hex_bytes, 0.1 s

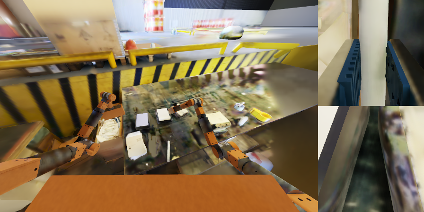R 129 611 610, -27 79 55, 90 0 43, 88. L -377 628 505, 0 100 3, 92 -1 40, 14. Base. Camera 703, -1 67 74, 100 2 0

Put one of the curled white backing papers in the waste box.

80080080080080080000C8E969A8B881184F7E8E06800800800
